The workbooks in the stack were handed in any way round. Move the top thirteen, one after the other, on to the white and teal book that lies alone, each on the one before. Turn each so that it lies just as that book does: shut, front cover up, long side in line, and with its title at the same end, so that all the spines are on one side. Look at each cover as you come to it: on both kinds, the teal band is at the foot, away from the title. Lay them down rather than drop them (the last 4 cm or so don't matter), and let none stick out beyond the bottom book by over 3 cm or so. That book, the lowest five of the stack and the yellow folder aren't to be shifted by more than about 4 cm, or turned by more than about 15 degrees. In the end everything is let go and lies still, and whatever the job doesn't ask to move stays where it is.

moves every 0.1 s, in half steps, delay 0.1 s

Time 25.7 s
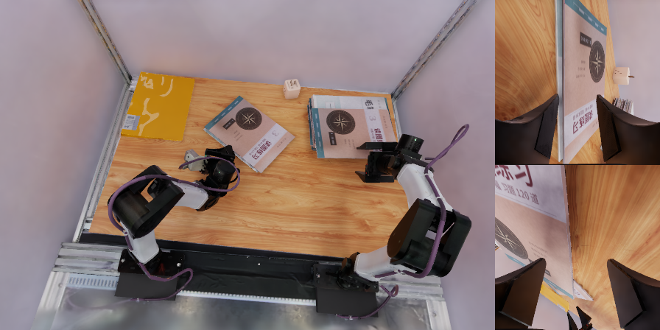C566 R602707351501583555502555417079 L480712358489534593530412536043

R498492534542498504494 L497496476500502496500
R498498546552500504490 L513508477494506498506
R501490560560500503493 L525510473492508498506
R503482574566500503490 L547496472492512496509
R506480580566498503494 L563484473494514496505
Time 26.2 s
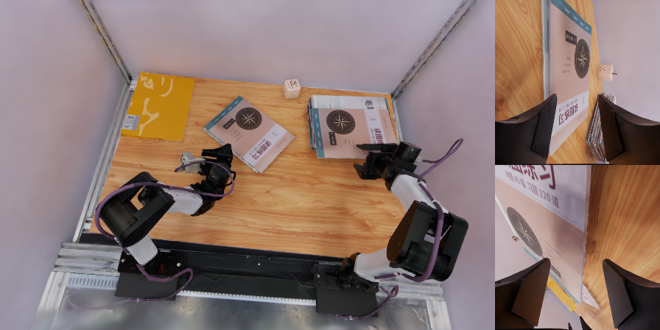C566 R602710357501567574502574433066 L484707356494532595525409532050

R503478558566498503460 L571476477494514494507
R500470534564498501460 L571478477492514496500
R499460512558498499460 L567484475490512498506
R500456502548498500469 L565484475490512498500
R502464496530498501475 L565486473490512500507
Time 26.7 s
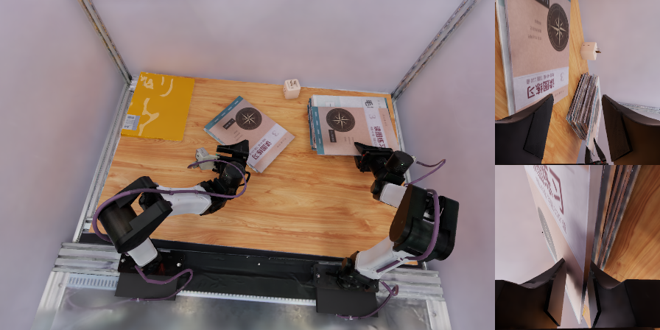C566 R602706366500538593501593462017 L501697355505529596518406528059

R497488484512498501484 L563486473492512500505
R493510476492498504493 L565488475492514500507
R493504476486498503495 L565490475492514500500
R495482482486498503495 L567494477490514500507
R496462490486498503495 L569500477490514502500
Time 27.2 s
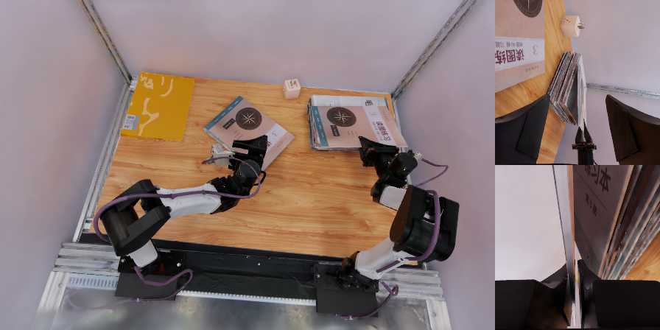C566 R602699366500529596501596471006 L515685352516526595511404524068

R486458491490510502495 L571508477490514504507
R475458487494524502495 L573516477488514507500
R453458478498528500495 L569520477488514509506
R433454475502528500495 L565518479490514506500
R443454479506524498495 L549526482490512508500
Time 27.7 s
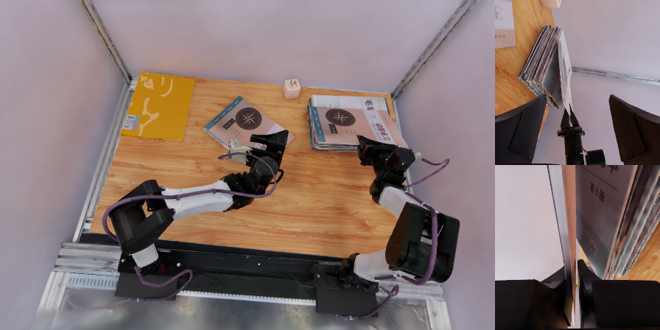C566 R595694364507536593499593464006 L530676350526523594506403522077

R447446480510524498495 L545530482490510508500
R453444480514526497495 L545530484490512508500
R459446480514524497495 L543530484490510508500
R449440480516522497495 L539530484492512508500
R451436482518520499495 L535534484492512508500
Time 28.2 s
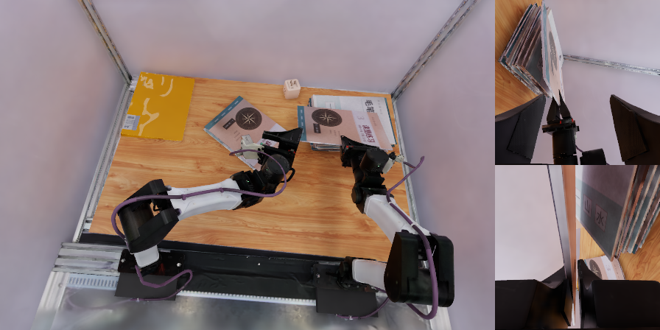C566 R581689361515536592500593464006 L539671349532521592502402521078

R453436482518520499495 L533536484492512508500
R469444487518516501495 L525540487492510508500
R482448491516518501495 L523540487492508508500
R488450495516518501495 L520540489492508508500
R484446495518516501495 L520538489494508506500
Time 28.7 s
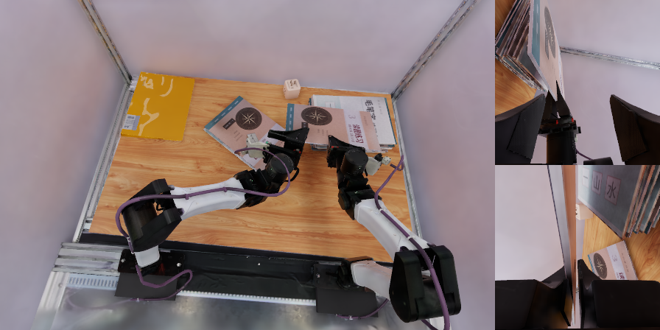C566 R571686358519534592501594465006 L542670348536520591501402521078

R480438497520510503495 L518538489494508506500
R486432499522510505495 L516536489494506506500
R498434502522510505495 L514538491494506508500
R496434504522510507495 L514536491494504508500
R494434504522508507495 L514536491494506508500
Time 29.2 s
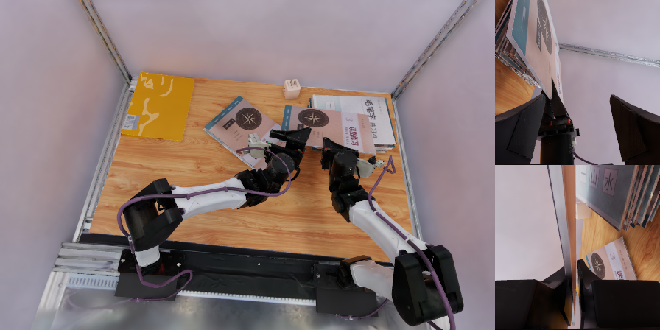C566 R567686357522534591503594465006 L543670348538520590500402522078

R488432505522506507495 L514536491494504506500
R486432505522506507495 L514538491494506506500
R488432507522506507495 L512538493494504506500
R494432508522506507495 L512536493494504508500
R500434508520506507495 L510536494494504508500
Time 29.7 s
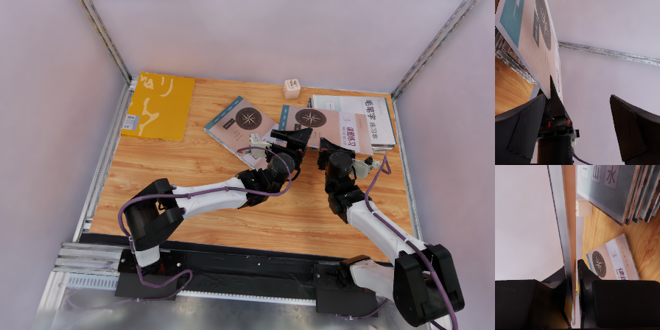C566 R564685356523533592503594466006 L544670348539520590500402522078

R502436508520506507495 L508536494494504508500
R502438508520506507495 L506536494494502508500
R502438508520506507495 L504530494496502508500
R502438508520504507495 L500520494498502506500
R500442506518504507495 L498514496
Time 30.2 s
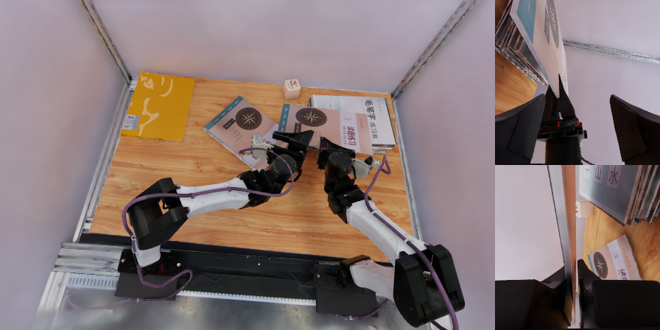C566 R565683357524531592502595468006 L546673347540522589502403523078

R500454506516502507495 L496510498
R500472504510502506495 L494510500
R498490504 L494510500
L496510500
L496510500
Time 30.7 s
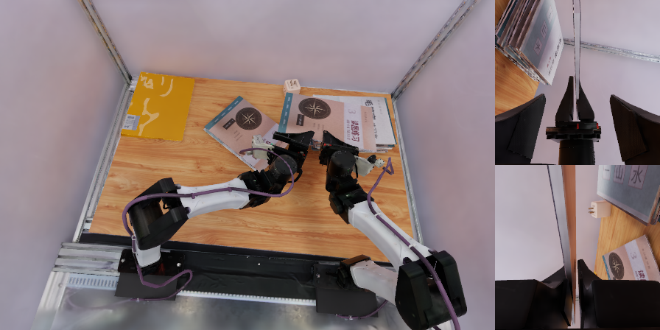C566 R565677357525525594499597474006 L546673347540522589502403523078

R498504500 L496506500
R498504500 L496504500
R498504500
R498504500
R498504500
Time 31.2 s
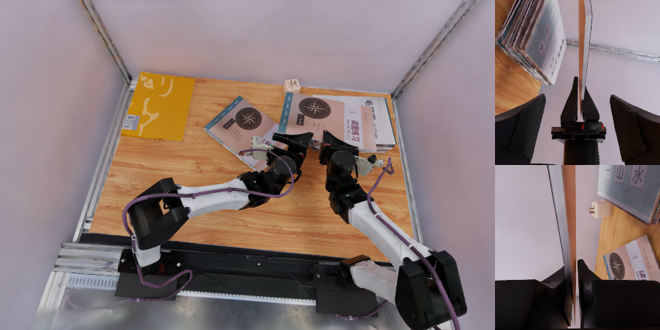C566 R565677357525525594499597475006 L546674347540523589503403524078

R498504500
R498504500
R498504500
R498504500 L500496502
hold
R500504500
hold
R500504500 L500496500
L505500522496498498500
L510504544494498498500
R500504500 L517504561494500498500
L519506575
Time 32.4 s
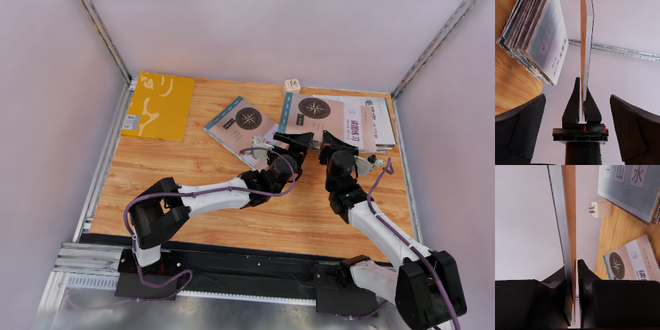C566 R565677357525525594499597475006 L547675350541525588505403525078

L515506561496500498487
L514504541498500498487
L515496521500502496460
L513490511500502496460
L511490512502500496460
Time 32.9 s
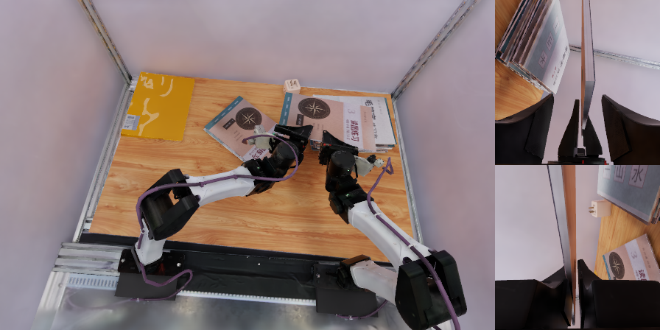C566 R564677357524525594499597474006 L548678357541527587505404527034

L509488512502498496466
L507488512502498496476
L506492510502498496490
L504498508
L502498508
